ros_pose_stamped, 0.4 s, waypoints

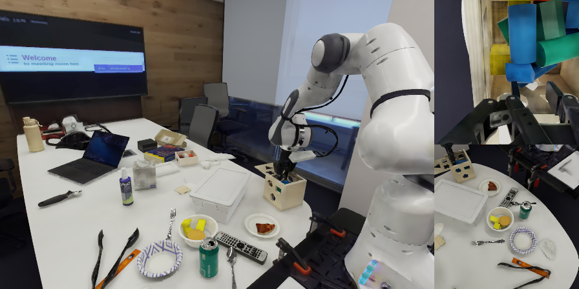R 503 -361 119, 8 -2 -100, 26 97 1, 36. Camera -35 572 662, 70 -62 -34, -66 -75 2
pose: {position: {x: 0.5031, y: -0.3615, z: 0.1186}, orientation: {x: 0.131, y: 0.990, z: -0.002, w: 0.042}}
gripper: {position: 0.0361}

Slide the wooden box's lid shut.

pose: {position: {x: 0.4994, y: -0.3603, z: 0.1664}, orientation: {x: 0.132, y: 0.990, z: -0.002, w: 0.041}}
gripper: {position: 0.0362}
